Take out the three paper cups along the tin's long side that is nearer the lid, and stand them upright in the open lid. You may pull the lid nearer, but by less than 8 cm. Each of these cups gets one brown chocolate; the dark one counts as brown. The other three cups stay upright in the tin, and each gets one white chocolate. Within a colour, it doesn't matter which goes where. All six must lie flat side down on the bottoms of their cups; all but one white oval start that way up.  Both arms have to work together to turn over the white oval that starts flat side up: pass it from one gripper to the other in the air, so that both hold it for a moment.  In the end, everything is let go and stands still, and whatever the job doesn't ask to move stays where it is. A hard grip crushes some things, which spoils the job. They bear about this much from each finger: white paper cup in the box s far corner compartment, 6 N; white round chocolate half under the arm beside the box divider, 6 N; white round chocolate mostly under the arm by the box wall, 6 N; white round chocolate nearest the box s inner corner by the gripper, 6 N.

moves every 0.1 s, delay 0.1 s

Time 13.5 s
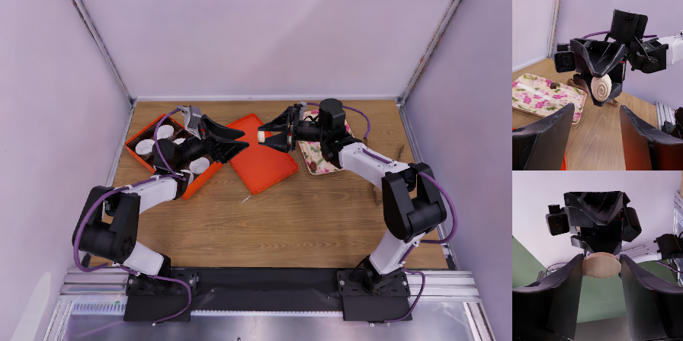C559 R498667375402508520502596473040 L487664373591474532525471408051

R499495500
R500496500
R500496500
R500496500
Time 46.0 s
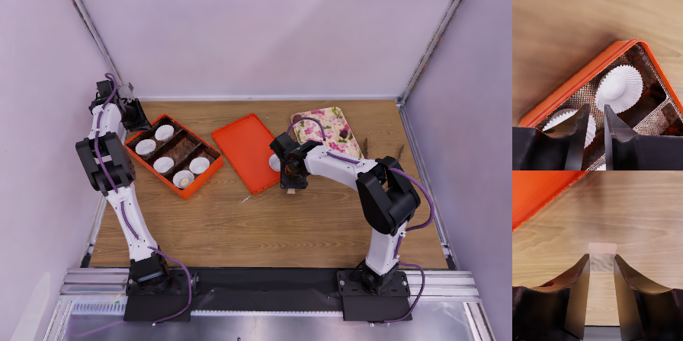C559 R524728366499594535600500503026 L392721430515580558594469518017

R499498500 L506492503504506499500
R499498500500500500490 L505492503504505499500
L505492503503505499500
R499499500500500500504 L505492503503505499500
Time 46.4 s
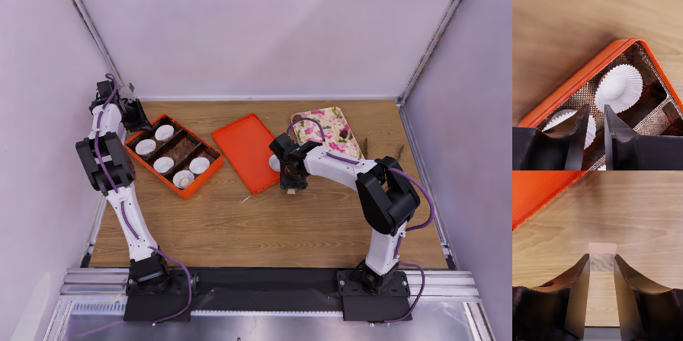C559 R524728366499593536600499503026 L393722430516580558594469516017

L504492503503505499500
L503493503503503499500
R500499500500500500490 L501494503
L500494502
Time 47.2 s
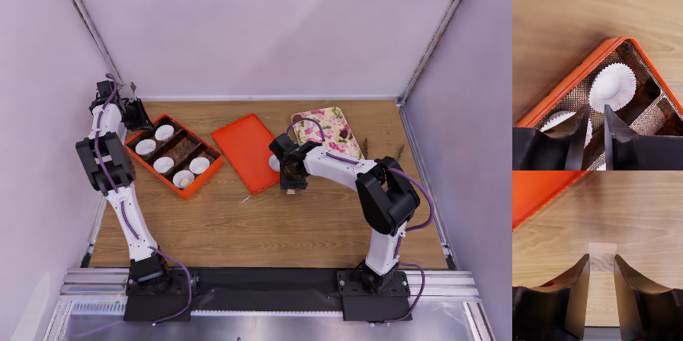C559 R523728366499593536600499503026 L394721430521578559594467511017

L498495502
R500499500500500500504 L499496502
L499496502
L499496502
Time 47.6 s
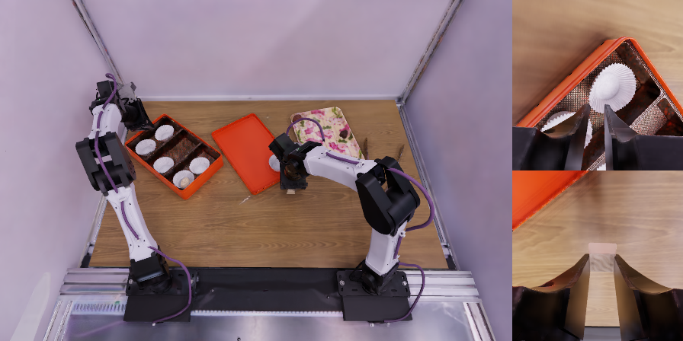C559 R523728366499593536600499503026 L394721430520578559594467511017

R500499500500500500490 L499496501
L499497501
R500499500500500500504 L499498500
L499498500
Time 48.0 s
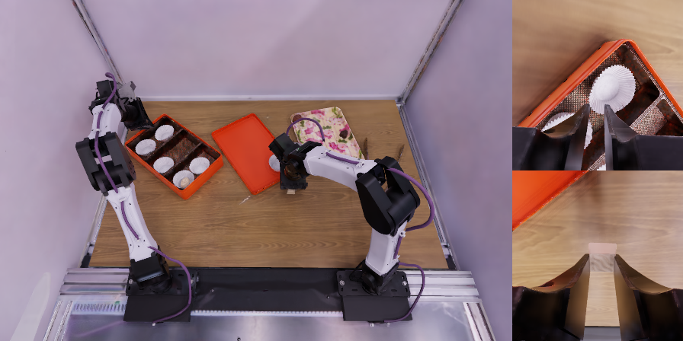C559 R523728366500593536600499503026 L394720431520578559594467511017

hold
R500499501500500500490
hold
R499499501500500501504
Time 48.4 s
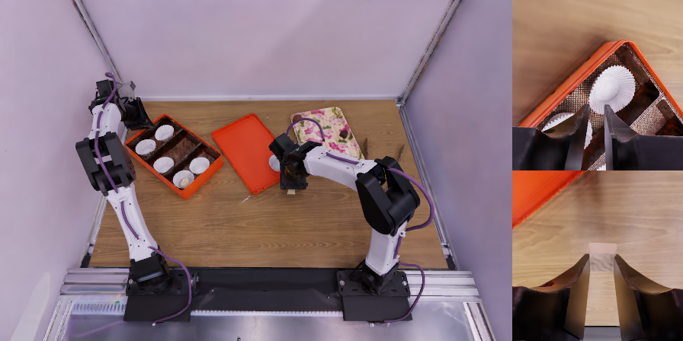C559 R524728366500594535600499503026 L394720431520578560594467511017

R499505502 L500507500
R499511502 L501514500
R499519502500500501490 L502524500
R499526502500500501504 L502534498
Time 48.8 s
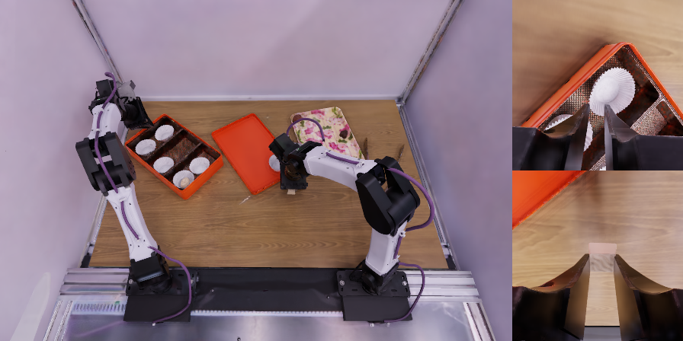C559 R523728366499593536600499503026 L394720432520577561594468510017

R501532500 L505540495497500500500
R502534498 L506539495496500500500
R502529499499500499490 L506535497497500500500
R501524499 L508533497497500499500
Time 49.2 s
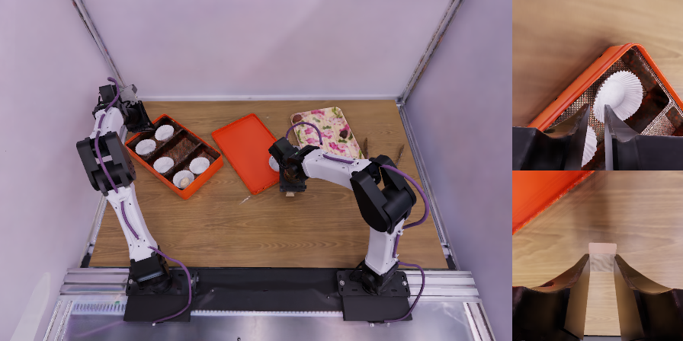C559 R523733366499593536600500503026 L394725432519576562594468510017

R501519499500500500504 L508532495496500499500
R502516498 L509531493494500498500
R502514497 L508529493494500498500
R503513497 L508528492494500498500
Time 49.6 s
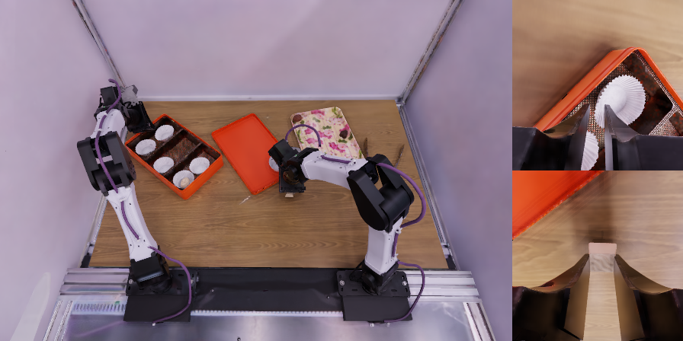C559 R523735367498593537600500503026 L394726433519575564595469509017

R503513496498500499490 L508528492494500498500
R503512496 L508528492494500498500
R502508498499500499504 L508527492493500498500
R501503500 L505522493495500499500
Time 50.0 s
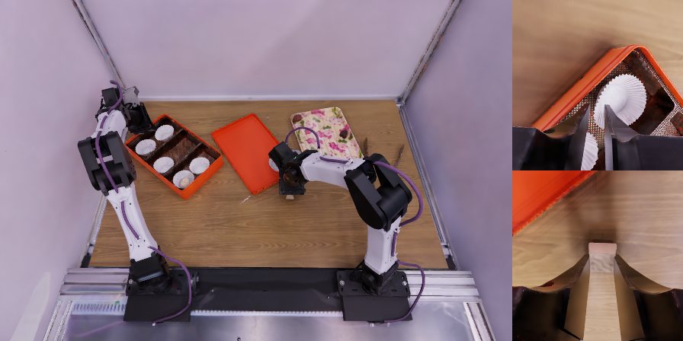C559 R523738366500593536600499503026 L395728432519576563594468510017

L502513495496500499500
R500499501500500501490 L500504497
L498497501
R500499501500500501504 L498496501
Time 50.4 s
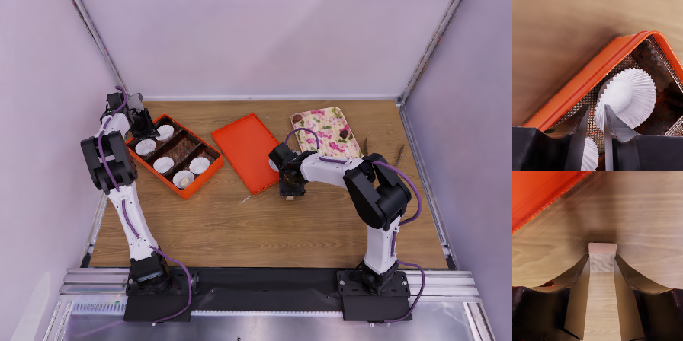C559 R523739366500593536600499503026 L396734431520578559594468511017

L498496501
L498496501
L499496501
R498499500500500500490 L498496501
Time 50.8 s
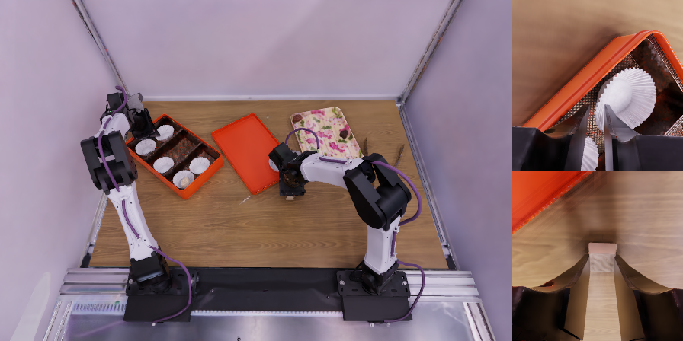C559 R523739366500593536600499503026 L396734430520578559594468511017

R498499499 L498496502
R498499500500500500504 L498496502
L499498501
hold
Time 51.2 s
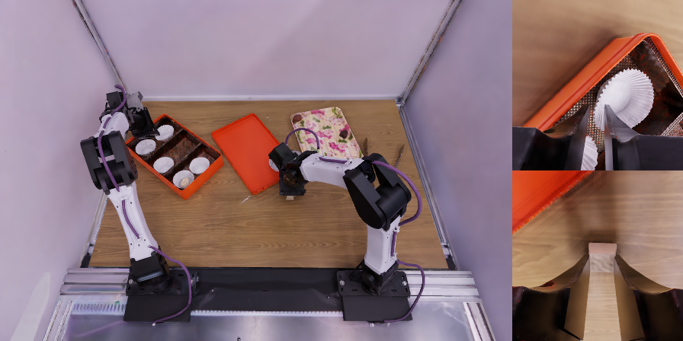C559 R523739366500593536600499503026 L396733431520578559594468511017

hold
hold
R500499501500500500518 L500501500500500500488
R500500501500500500518 L500501500500500500488
R500500501500500500516 L500501500500500500493
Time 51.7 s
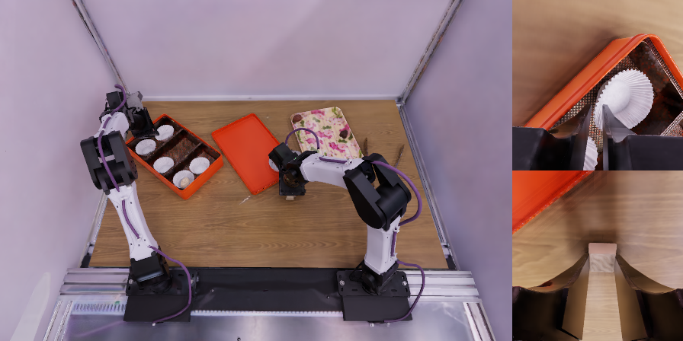C559 R523739366500593536600499503035 L396733431520578559594468511008

hold
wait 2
R499494500 L500495500
R499489500 L500489499
R500476500 L500476499
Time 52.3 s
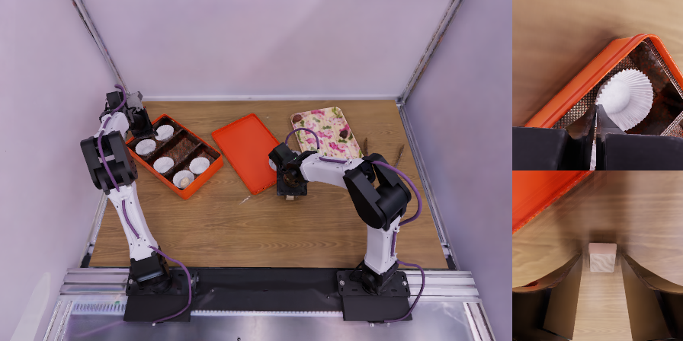C559 R523739366500593536600499503043 L396733431520578559594468511002

R500465500 L500464499
R502448500 L500444500
R503435499500498501500 L500431499
R515432512498495500500 L510420494
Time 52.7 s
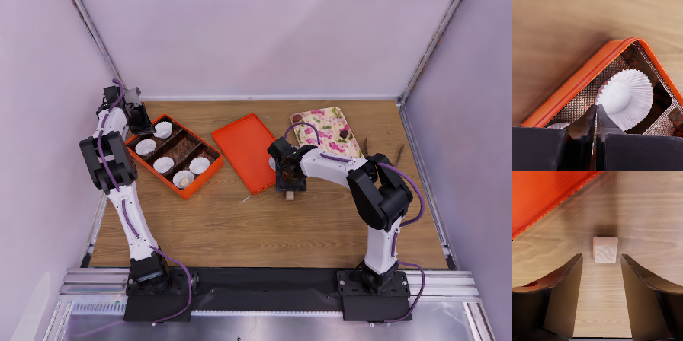C559 R522731367499593536600499503043 L396726432520578559594467511002

R526436522496491499500 L520416489
R542460538493489497500 L545437478
R553484546491486495500 L568456472
R554506549489484494500 L584475468
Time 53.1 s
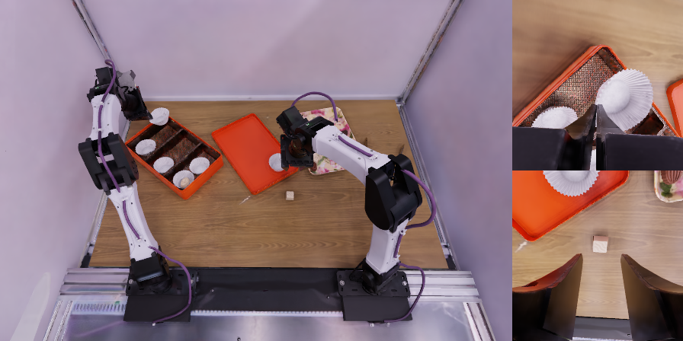C559 R527711380495592539600503506043 L400709431520578559594468511002

R550516549488481494500 L587486472
R542519545490481497500 L580492480504499500500
R536518542492481499500 L574494484506497500500
R525525526493483499500 L571493485507496500500
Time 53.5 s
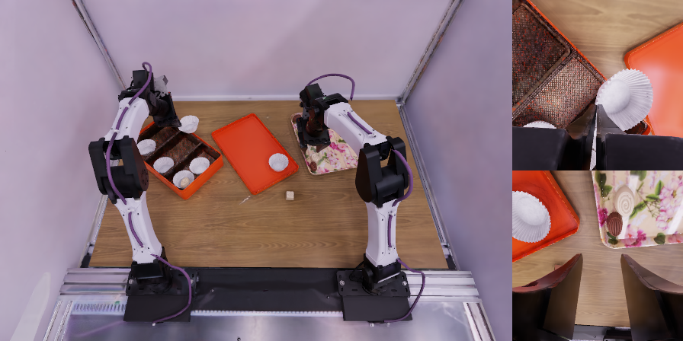C559 R543716399496595532599499516043 L429708420523581553594468508002

R516530514494485499500 L573490485508495500500
R507529501495489500500 L574488486508495500500
R501523500497492501500 L574488485508495500500
R501515500499495501500 L573490484507495499500
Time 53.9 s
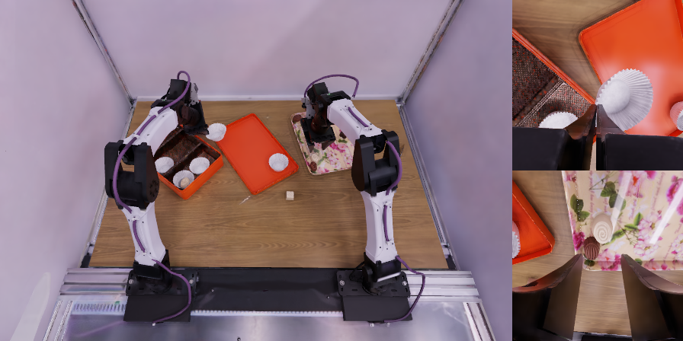C559 R548724404495596526596498526043 L454710413523581554595469506002

R502512499499497501500 L572492482506494499500
R503510497498498501500 L564500484505494499500
R503508496497498501500 L558507486505494499500
R503507495497498501500 L537521493504493499500
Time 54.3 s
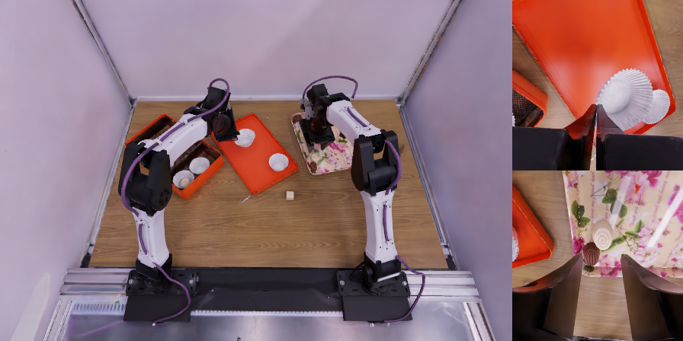C559 R547726405494596527596498528043 L478710407524580555595468504002

R503507495497498501500 L519535498503493500500
R503507496 L504539502502494500500
R503506496 L499535503502495501500
R501503498 L499518505503496500500
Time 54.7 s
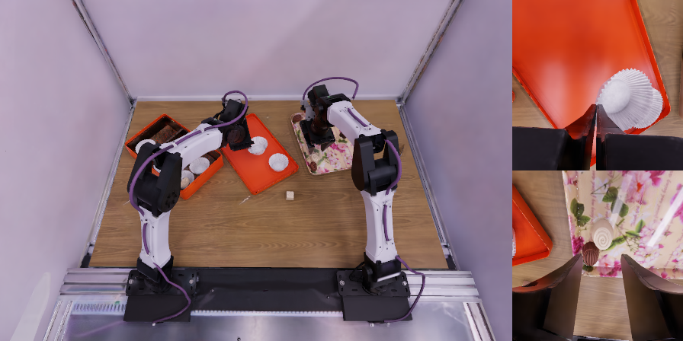C559 R548727404493596525595499530043 L486721403522580555595469507002

R500501499 L499505507504497499500
L498501506504497499500
L497501503503498500500
L498503501
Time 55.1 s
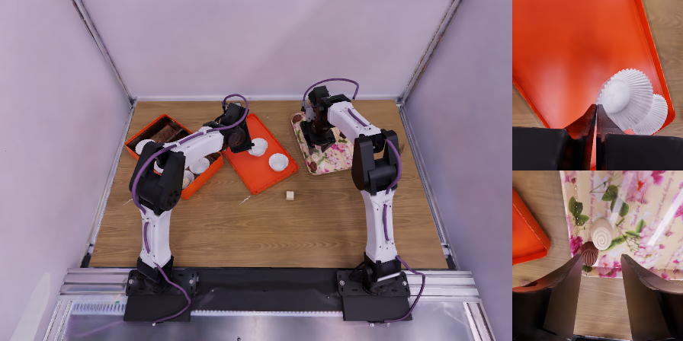C559 R548728404493597525595499530043 L487721405523579558594467507002

L497504500
L497503500
L498500501
L499498501
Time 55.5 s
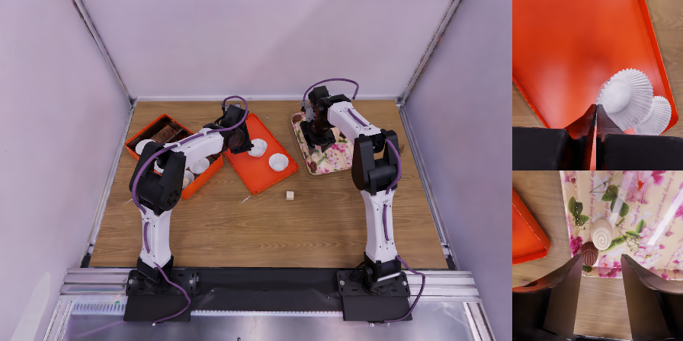C559 R548728404493597525595499530043 L486723405522578558594468508002

L500497501
hold
L500498499
L500498499
